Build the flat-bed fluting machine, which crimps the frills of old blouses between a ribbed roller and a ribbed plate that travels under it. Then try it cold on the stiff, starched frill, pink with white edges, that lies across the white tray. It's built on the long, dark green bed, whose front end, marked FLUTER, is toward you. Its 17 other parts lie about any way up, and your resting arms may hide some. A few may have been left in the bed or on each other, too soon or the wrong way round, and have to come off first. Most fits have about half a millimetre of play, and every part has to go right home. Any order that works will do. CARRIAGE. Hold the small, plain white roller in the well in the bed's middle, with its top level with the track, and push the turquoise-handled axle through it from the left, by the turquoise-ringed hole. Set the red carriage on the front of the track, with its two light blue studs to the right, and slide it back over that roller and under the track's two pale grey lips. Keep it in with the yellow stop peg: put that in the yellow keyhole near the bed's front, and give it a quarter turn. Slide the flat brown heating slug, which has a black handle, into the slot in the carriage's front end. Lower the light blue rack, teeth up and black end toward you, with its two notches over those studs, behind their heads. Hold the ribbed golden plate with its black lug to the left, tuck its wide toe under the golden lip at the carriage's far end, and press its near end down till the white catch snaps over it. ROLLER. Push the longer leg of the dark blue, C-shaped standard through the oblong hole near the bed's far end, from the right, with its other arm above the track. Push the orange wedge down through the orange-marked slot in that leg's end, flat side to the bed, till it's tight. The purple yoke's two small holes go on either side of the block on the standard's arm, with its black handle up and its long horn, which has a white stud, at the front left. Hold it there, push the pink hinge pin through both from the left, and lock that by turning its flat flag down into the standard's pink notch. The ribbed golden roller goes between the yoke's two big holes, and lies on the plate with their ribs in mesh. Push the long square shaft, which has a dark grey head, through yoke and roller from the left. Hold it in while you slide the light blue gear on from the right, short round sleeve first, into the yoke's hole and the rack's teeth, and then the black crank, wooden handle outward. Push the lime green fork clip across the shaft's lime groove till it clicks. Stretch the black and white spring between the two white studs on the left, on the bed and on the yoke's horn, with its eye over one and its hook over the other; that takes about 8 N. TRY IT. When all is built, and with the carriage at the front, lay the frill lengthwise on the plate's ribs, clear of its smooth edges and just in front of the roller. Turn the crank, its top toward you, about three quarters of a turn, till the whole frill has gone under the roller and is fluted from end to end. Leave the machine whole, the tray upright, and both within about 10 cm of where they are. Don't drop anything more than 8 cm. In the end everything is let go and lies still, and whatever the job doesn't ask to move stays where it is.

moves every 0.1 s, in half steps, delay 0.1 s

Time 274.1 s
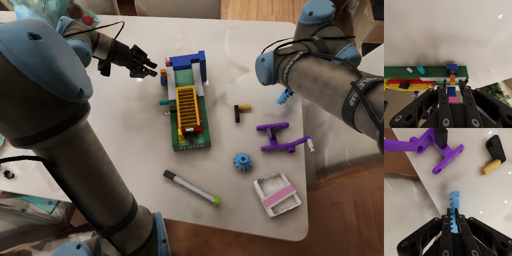C562 R571679376505600497420506559014 L452669403570571505492501600035

hold
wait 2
R498492500498504502490 L504490498502502504500
R494486500496508502490 L508478496506502506500
R492482500494510502490 L510470492508504508500
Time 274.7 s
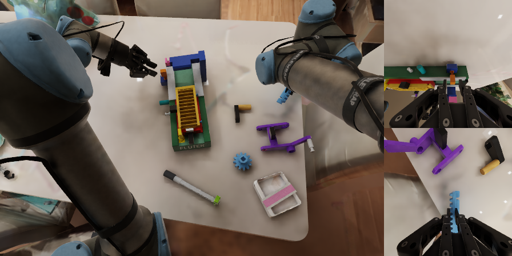C562 R571678376505600497420505560014 L452668403570571505492500600035

R490482500492510502490 L510470490510502508500
R490482500492510502490 L510470490510502508500
R490484498492510502490 L512470493510502508500
R492488498494510502490 L512470493508504508500
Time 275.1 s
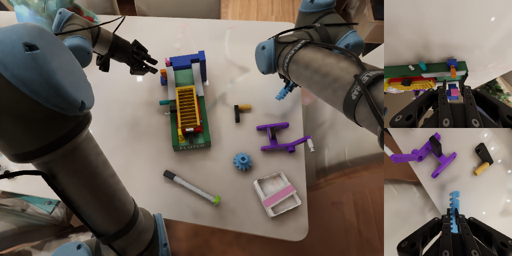C562 R569673376503600492424507565014 L454662402565575509494494600036

R494492498494508502490 L508478494506502506500
R492492500494508502490 L510480492506502506500
R492490498494510502490 L512478491508502508500
R488488499494512502490 L515472489510504510500
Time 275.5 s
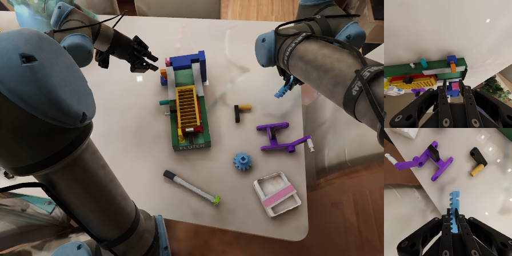C562 R568671376501599489428509568014 L456658401562577511496489599036

R488488497492512502490 L515472489510504508500
R488486499492510504490 L514474491508502508500
R488486497492510504490 L515472489508502508500
R490488500492510502490 L512474491508502508500
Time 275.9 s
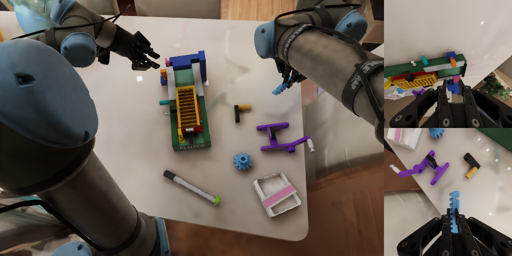C562 R566667376499599485432510573014 L458653399558580515498483599036

R488490499492512502490 L517480487510504508500
R484490499492512502490 L521486485510504508500
R482490497492512502490 L525486481510504510500
R482490499492510502490 L525486481510502508500
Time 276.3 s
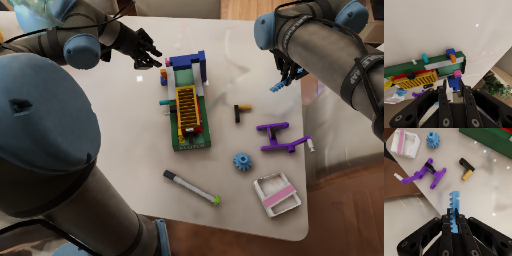C562 R564665376496598481438513577014 L461649397554582518501478597036

R480492499492510502490 L525486481510502510500
R480492499492512504490 L525488479510502508500
R482492497494510502490 L521488483508504508500
R482494499494510502490 L523494483508502506500
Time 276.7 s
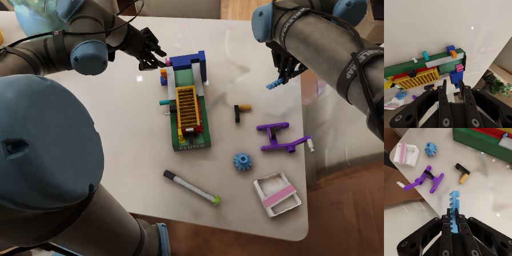C562 R561662376493597477443515581014 L465647393550584522504472596036

R480496499494508502490 L523498483508502506500
R476496501492510502490 L527500479508502508500
R476498497492510502490 L527500479508504508500
R476496499492510502490 L527500479508502508500
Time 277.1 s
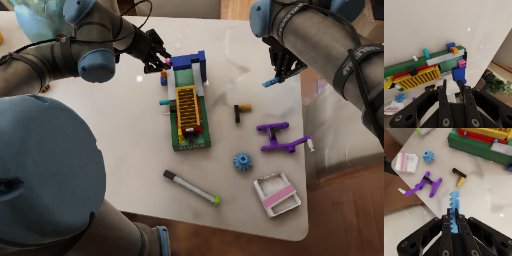C562 R557660376491596474447518583014 L469646390546585526507468594036

R476496499494510502490 L527500479508502506500
R476496499494510502490 L527500479508502506500
R478498499494508502490 L525500481506502506500
R478498499494508502490 L525502479506502508500
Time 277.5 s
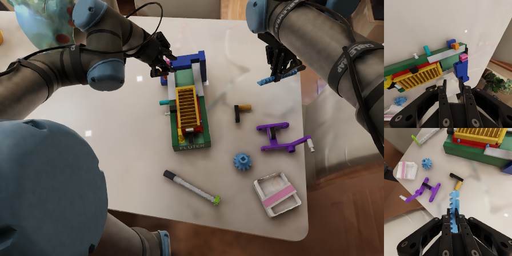C562 R553659376488595471452520586014 L474646387543586529510464593036

R478498499494508502490 L525500479506502508500
R476496499492510502490 L527502477508502508500
R476496499492510502490 L527500479508502506500
R474496499492510502490 L527502479508502506500
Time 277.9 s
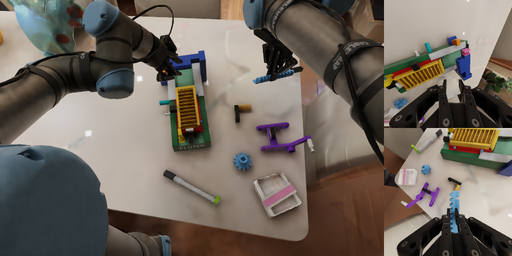C562 R550657376485594468457523587014 L478646383539586532512460591036

R476498497494510502490 L527500479508504506500
R476496499494510502490 L527502479508502508500
R478498499494508502490 L525500481508502506500
R476498499492508502490 L525502481506502506500
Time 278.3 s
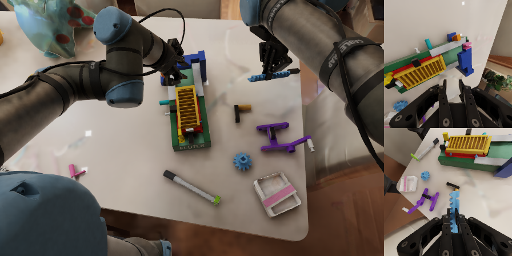C562 R546656375482592466462525589014 L483646379536586536516456589036

R476498499492508502490 L523502479506502506500
R476498499492510502490 L527502479508502508500
R476496499494510502490 L527500479508502508500
R476498499494510502490 L527500479508504506500
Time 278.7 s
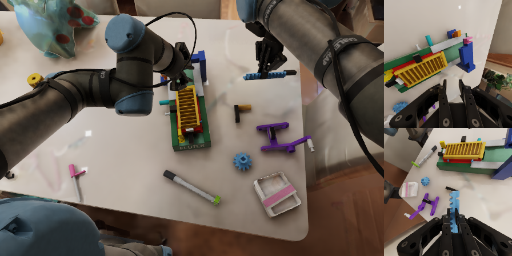C562 R542654375479591463466529590014 L487646376532586539519453586036

R476496499494510502490 L525500477508502506500
R476498499492510502490 L525502477508502506500
R476498499492510502490 L525502481506502508500
R476498499492508502490 L525502481506502508500
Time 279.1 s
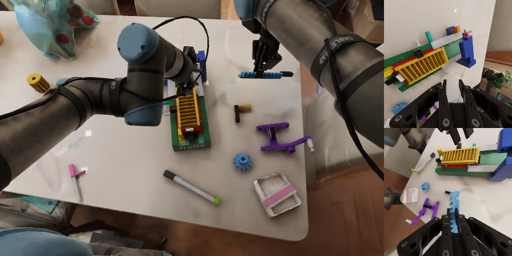C562 R538653375475589461472531591014 L492646372529585543522450584036

R476496499494508502490 L527502481508502506500
R476496499494510502490 L527502479508502506500
R476498499494510502490 L527500479508504506500
R476498501492510502490 L527500477508502508500
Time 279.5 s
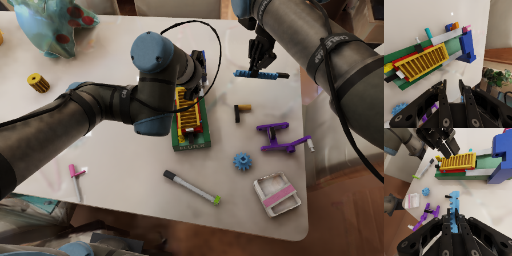C562 R534651375472587460476534591014 L496646369526585546525448581036

R476498499492508502490 L527500477508502508500
R476496499492510502490 L527502477508502508500
R478498499494510502490 L523502481506502506500
R478498501494510502490 L525502481506502506500
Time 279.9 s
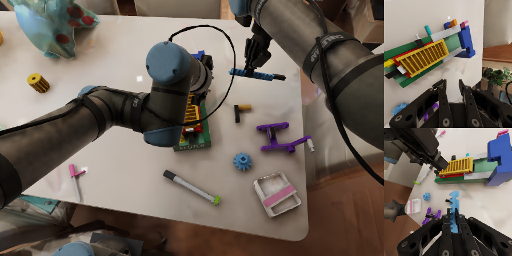C562 R530650375469585458481538591014 L501646365523583550529445578036

R476498499494508502490 L525504481506502506500
R476498499492508502490 L527504479508504508500
R476498499492510502490 L525504479508502508500
R476498499492510502490 L527504479508502508500
